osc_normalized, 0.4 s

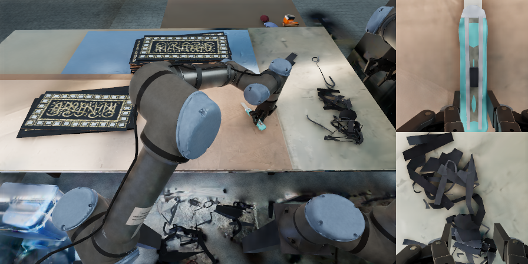R 560 -731 194, 0 1 -100, -42 -91 0, 50. L 460 -264 31, -1 1 -100, 44 -90 -1, 31. Camera -113 0 763, 56 3 -82, 3 -100 -1

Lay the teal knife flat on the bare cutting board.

[0.000, 0.000, 0.000, 0.000, 0.000, 0.000, -0.15, -0.002, 0.388, 0.065, 0.002, 0.005, -0.448, 1.00]
